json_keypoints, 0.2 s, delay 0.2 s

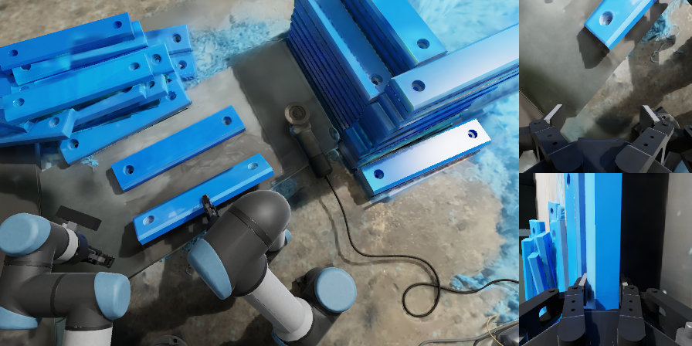R 404 -26 68, 87 3 -49, -48 -5 -87, 31. L 318 279 306, -2 1 -100, -67 -74 1, 85. Camera 66 -71 1209, 30 -13 -94, -39 -92 0
{"right": {"points": [299.1, -28.9, 125.8, 416.4, -24.2, 90.0, 391.6, -26.9, 45.2]}, "left": {"points": [321.0, 277.3, 425.9, 283.4, 239.5, 306.2, 353.4, 317.6, 305.5]}}

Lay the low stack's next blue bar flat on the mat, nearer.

{"right": {"points": [292.9, -28.9, 124.5, 419.7, -23.1, 98.2, 365.1, -28.7, 16.8]}, "left": {"points": [321.0, 277.3, 425.8, 283.4, 239.5, 306.2, 353.4, 317.7, 305.5]}}
